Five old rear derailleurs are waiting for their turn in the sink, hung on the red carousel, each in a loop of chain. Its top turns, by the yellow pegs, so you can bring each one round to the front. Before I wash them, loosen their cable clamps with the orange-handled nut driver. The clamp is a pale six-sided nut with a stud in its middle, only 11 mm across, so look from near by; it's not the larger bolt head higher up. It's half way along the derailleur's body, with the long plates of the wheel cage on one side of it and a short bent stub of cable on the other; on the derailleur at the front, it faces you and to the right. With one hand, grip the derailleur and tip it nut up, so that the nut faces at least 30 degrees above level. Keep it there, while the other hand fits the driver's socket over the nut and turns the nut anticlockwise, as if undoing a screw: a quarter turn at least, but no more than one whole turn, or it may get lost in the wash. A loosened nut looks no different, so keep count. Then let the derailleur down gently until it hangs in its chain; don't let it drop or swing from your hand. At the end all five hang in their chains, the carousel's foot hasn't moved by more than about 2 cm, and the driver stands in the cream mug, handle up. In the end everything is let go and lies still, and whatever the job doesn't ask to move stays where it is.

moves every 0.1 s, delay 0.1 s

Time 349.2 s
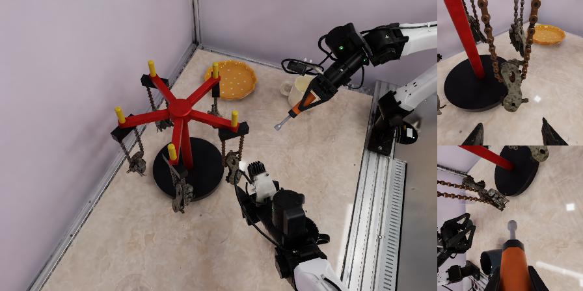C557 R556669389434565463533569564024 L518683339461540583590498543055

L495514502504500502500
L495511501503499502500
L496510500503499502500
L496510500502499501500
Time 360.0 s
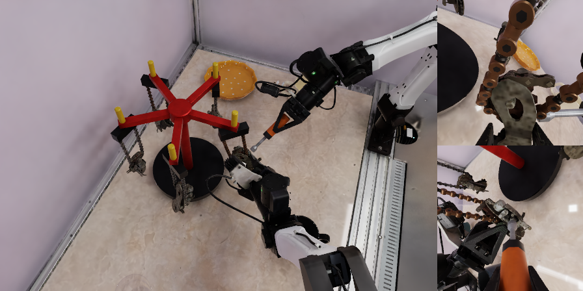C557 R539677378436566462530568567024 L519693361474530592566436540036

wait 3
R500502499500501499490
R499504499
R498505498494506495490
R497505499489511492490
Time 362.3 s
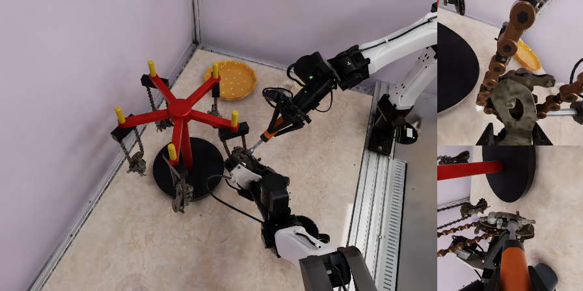C557 R537679377437566460564574522024 L519694360473530592565436540036

R501503501
R502503501 L501498501
R502502501 L501498501
R502502501515487508490 L502498501
R502502501529473517490 L501499501
R502502501543461525490 L501499501
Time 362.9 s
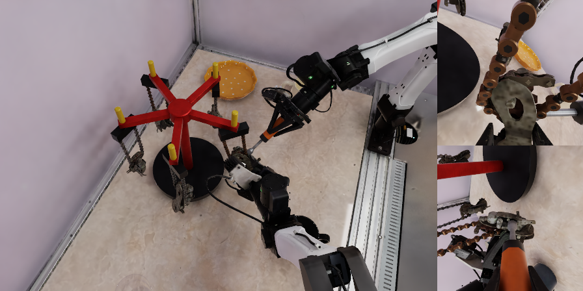C557 R537679376437566460561575527024 L519694360473530591565436540036

R502502501550455530490 L501498501
R501501501554451533490 L501499501
R501501500555449534490 L502499501
R501500500556448535490 L502498501
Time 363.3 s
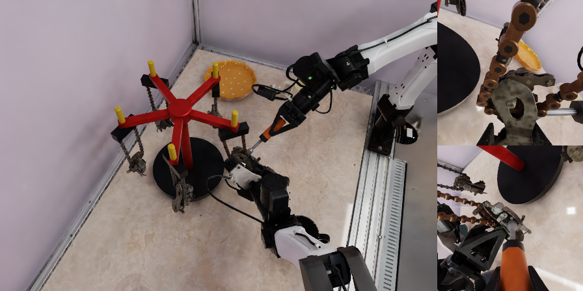C557 R537679377434566464523563574024 L518694360473530591565436541035

R501500500556448535490 L502498501
R501499499556447535490 L502498501
R501499498556446536490 L502498501
R501498498556446536490 L502498501
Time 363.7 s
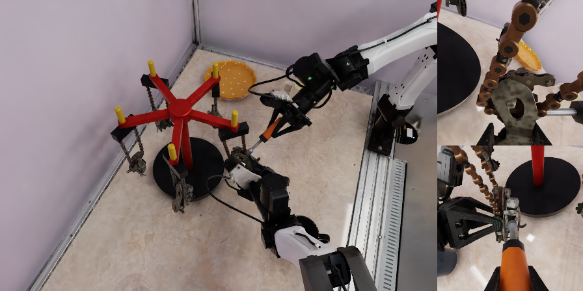C557 R537680377432564466476524594024 L518694360473530591565436541035

R502498497556446535490 L502498501
R502498497555445535490 L502498501
R503498496555445535490 L502499501
R503498495555445534490 L502499501
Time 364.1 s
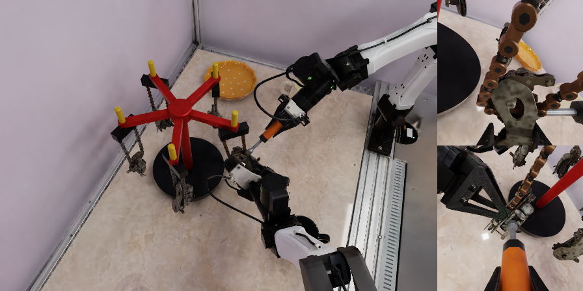C557 R536680377429561465434459563024 L518694360473530591565436541035

R503499495555445534490 L501498501
R504499494540458525490 L501499501
R504500494526471516490 L501498501
R505500494513483508490
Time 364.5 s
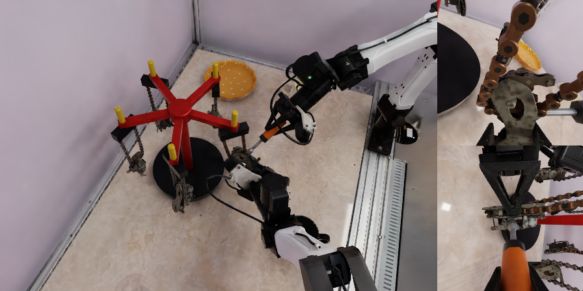C557 R536680377428558462435424505024 L519694360473530591566436541035

R505501494506489504490
R505501494502493501490
R505501494500494500490
R505501494499495500490
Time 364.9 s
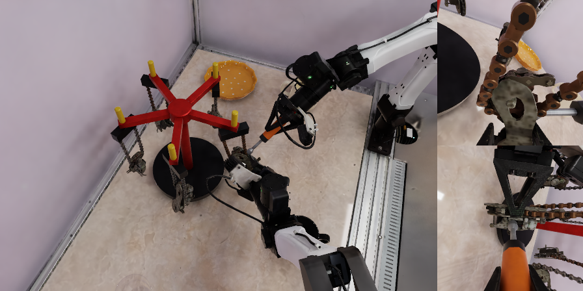C557 R536679377428558461440421493024 L519694360473530591566436541035

R505501494498496499490
R505501494498497499490
R505501495497498498490
R505501495497498498490
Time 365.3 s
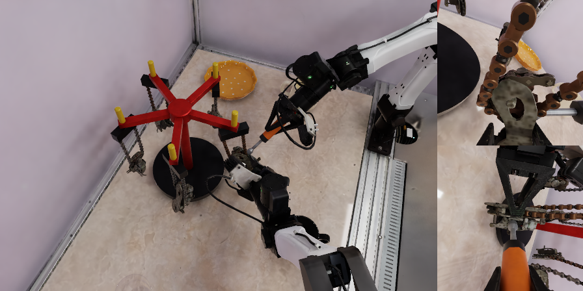C557 R536679377429558461440420491024 L519694360473530591566436541035

R505501495497498498490
R505501495498498499490
R505501495498498499490
R504501495498498499490
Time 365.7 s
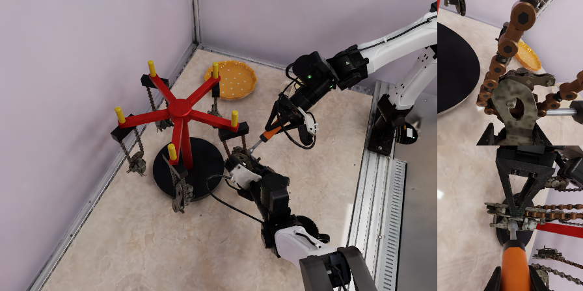C557 R536679378429558461440420491024 L519694360473530591566436540035

R509497498
R514493501
R522484507
R528477511 L497500499
R532470515 L488503496497497506490
R533466517 L479507492493494511490
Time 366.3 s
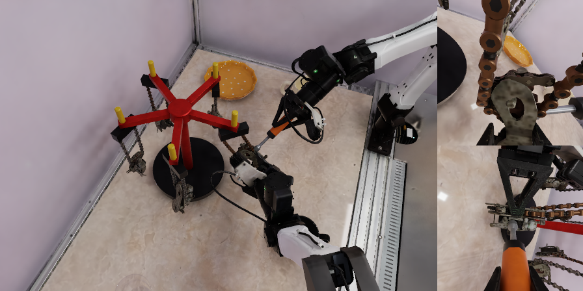C557 R543676379431559458438422492024 L523692362480528594568435534035

R524470523502502503490 L476509490492494513490
R515476531506506503490 L475509489490494518490
R508481533507508503490 L474509489489494519490
R503481531508509504490 L476508489489494519490
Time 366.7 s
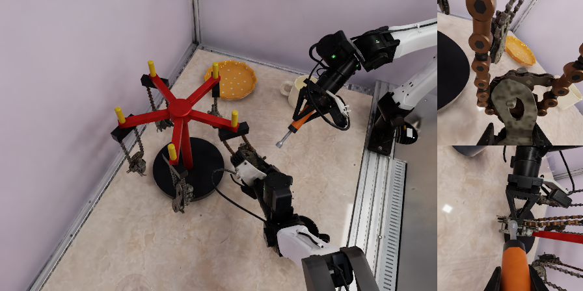C557 R554669379437558448437423491024 L522693362477530593573442536035

R496481527508509506490 L475508488488494521490
R490481524508509507490 L474508487486494524490
R486482522508509508490 L475507488488494519490
R484482523508510509490 L475507487488494519490
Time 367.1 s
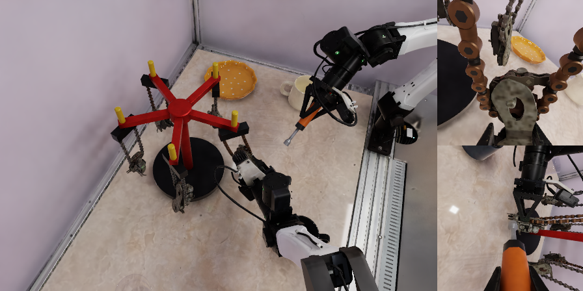C557 R558669381439560448434425491024 L520694361472532591581457540035

R482482523508510509490 L475507487488494519490
R482482523508510509490 L476506487488494519490
R483483522508510509490 L475506486488494520490
R487490519507509507490 L475506486488494520490
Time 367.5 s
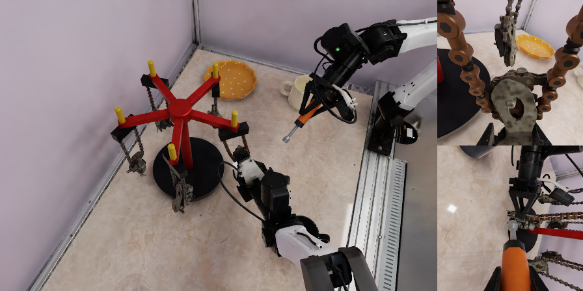C557 R557666382437558449436423491024 L518695360468534589586471542035

R490497515507507504490 L474507485488494520490
R492500512505506503490 L476506486490494516490
R494501509504504501490 L478506487492494511490
R496501506503503501490 L480506488493493508490
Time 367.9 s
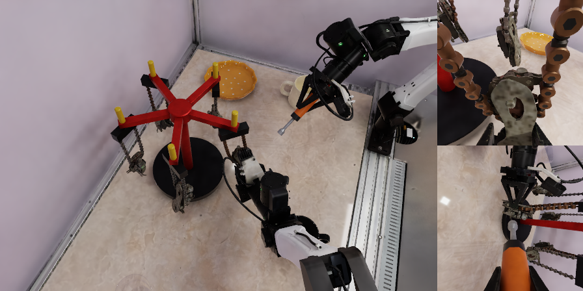C557 R555664385432558455439421491024 L516695359464534587589485543035

R498502503 L482505488494493506490
L482506489495493505490
L483505489495493504490
R500501498 L485505490495494504490
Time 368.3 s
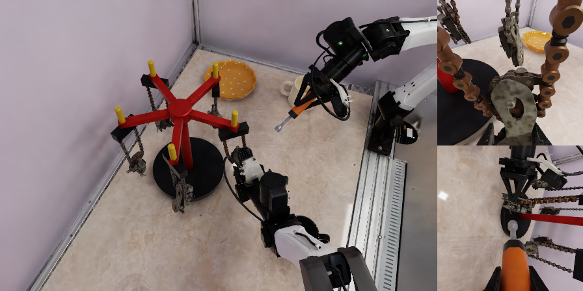C557 R554664386430558458440421491024 L515695359462535586589488544035

R500502498 L488504491496495503490
R500501498 L494504494497497501490
R500501499 L498504497
L501503498
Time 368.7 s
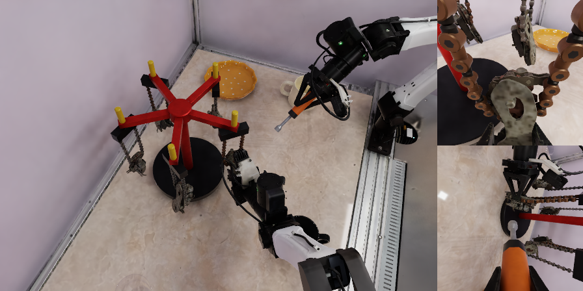C557 R554664387430558458440421491024 L511695357457536583587493548035

L502503499
L502503499
L502503499
L502503499
L502503499
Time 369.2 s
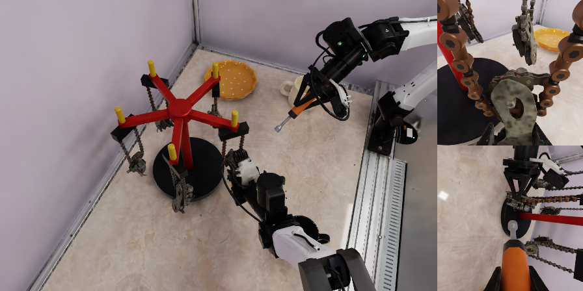C557 R554664386430558458440421491024 L511695356457536583587493549035

L502503499
L501503499
L501503500
L501503500
L501503500
L500502500
L500502500
L501502500
L501502500
R501501500486513491490 L501502500500501500521
R501501500473525483490 L500502500500501500521
R501501500462534476490 L507498488500501500520
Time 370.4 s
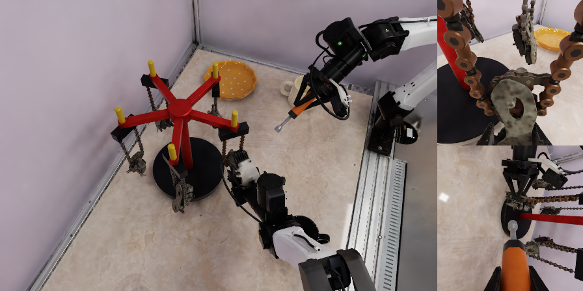C557 R554664386430558458437422496024 L511695356457535583587493549044

R501501500458539473490 L514498474
R501501500464533477490 L515502470496500499500
R500501500464534477490 L514496468496500499500
R500501501462535476490 L515494468495501499500
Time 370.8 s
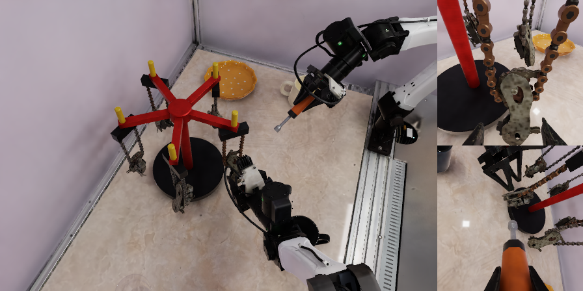C557 R554664386430559460429443541024 L513690350457532584587492548054

R500501501467531479490 L513502470493501499500
R500501501467531478490 L509499469491502499500
R500501500466531478490 L506498469488502499500
R500501501467531479490 L504504468485503499500
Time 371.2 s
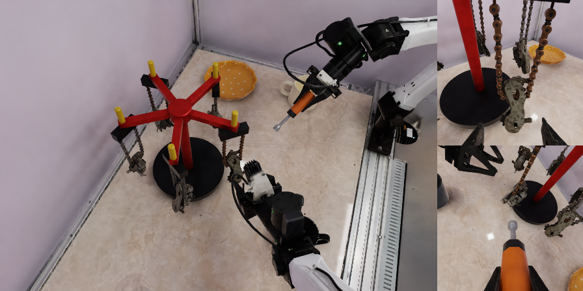C557 R554664386430561462438474574024 L516679341457528586588490547054

R501501500466532478490 L500501468484504499500
R501501500466532478490 L495502469482505500500
R501501501466532478490 L493506470480506499500
R501501501466532478490 L490503474480507499500
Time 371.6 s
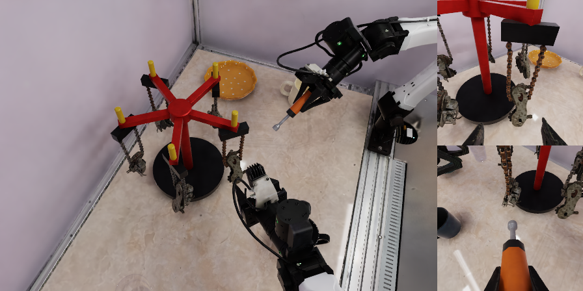C557 R553664386431563463460510591024 L515668332457528586588492546054

R501501501466533478490 L488496480482507499500
R501501501466532478490 L485492484484507499500
R501501502466533478490 L484492487485507498500
R501501502466532478490 L483494488486508497500
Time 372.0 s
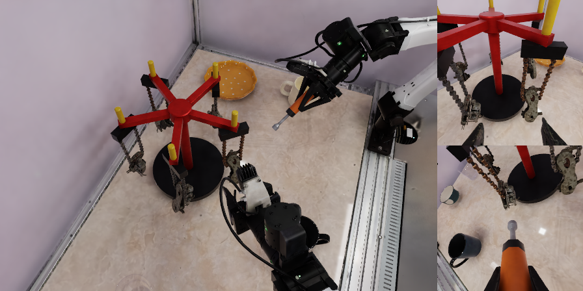C557 R553664386433565463492543590024 L509658326458531585589495545054

R501501501466532478490 L481493490486508497500
R501501501475524484490 L489503493487507497500
R505508501484519490490 L490502494488507496500
R509514502492514495490 L489503495488508496500
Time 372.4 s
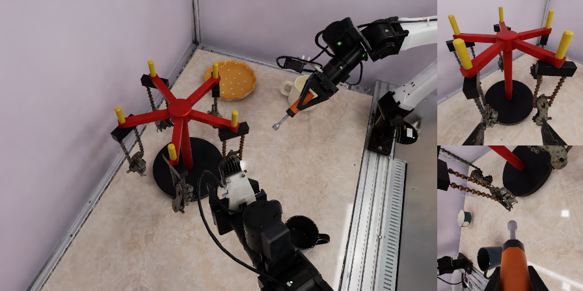C557 R553664386435566462523565572024 L501647322460532586590497543054

R513520503496513498490 L482495493489507495500
R512519503499510499490 L484500495490506496500
R506513504501508500490 L483506499489507495500
R500507505502506501490 L482511503487509494500
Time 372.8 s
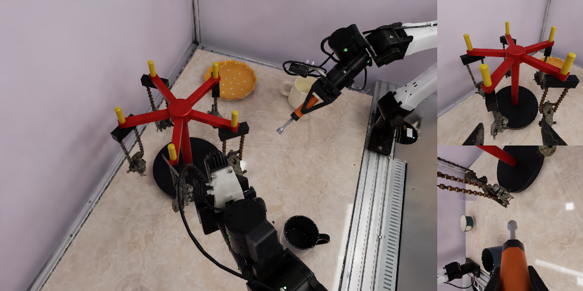C557 R557667386435566463532568566024 L495637319461531587591498542054

R499506505502505501490 L476507505488509494500
R500507504502504501490 L480511503489507494500
R500508503502503501490 L485517505490508494500
R501507503 L489522508490508493500
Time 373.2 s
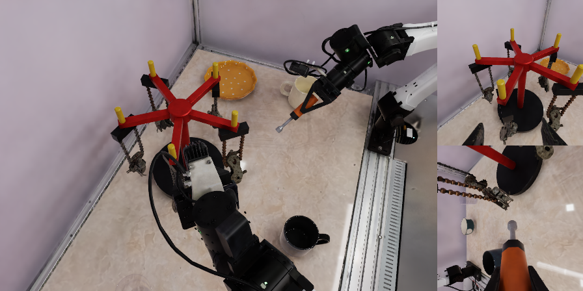C557 R557667386433566465534568565024 L488631319464533587592500538054

R500504503 L485521510490508494500
R500500502 L484521509491506494500
L488522508491506494500
L492522507492506494500
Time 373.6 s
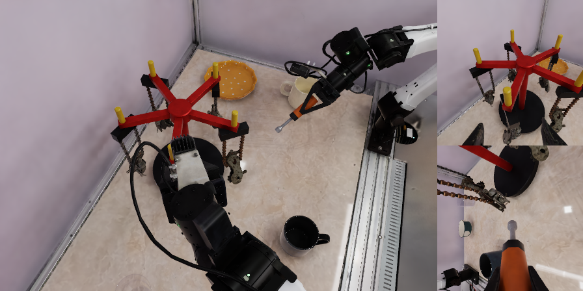C557 R557669387432566467534568565024 L483629321468534588594500535054

L492522506492505494500
R501502499 L491522505492505494500
L491522506492505494500
L491523506492505494500
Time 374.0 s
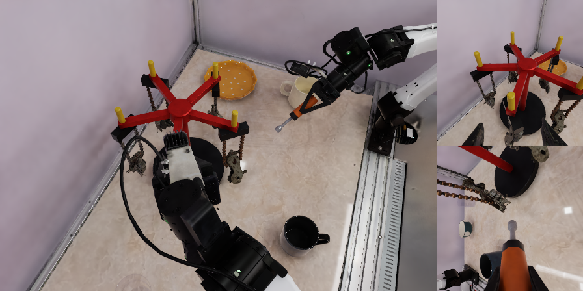C557 R557668387432565467534568565024 L481628322469535589595500533054

L494525505492504494500
L497526504492503494500
L498527503492503494500
L498526503493503494500
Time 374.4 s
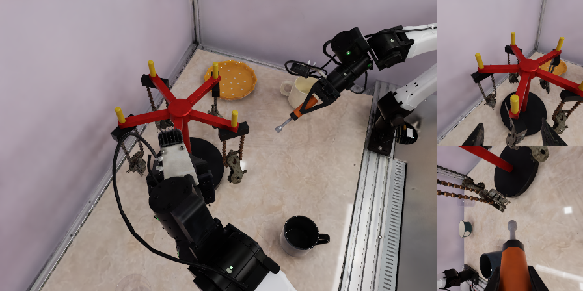C557 R557669387432566467534568565024 L479627322471535589595500531054

L498525503493503494500
L498525503493503494500
L498524503493502495500
L500518501495501496500
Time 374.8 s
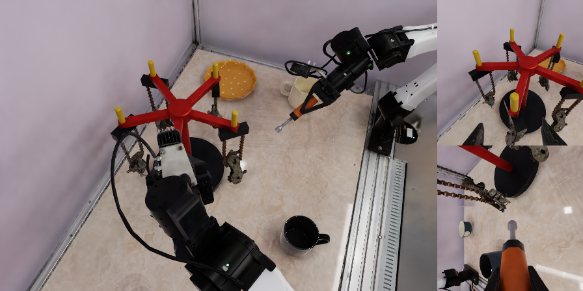C557 R557669387432566467534568565024 L479630323473538588595499530054

L502509500497501498500
L502501499
L501498500
L501497500
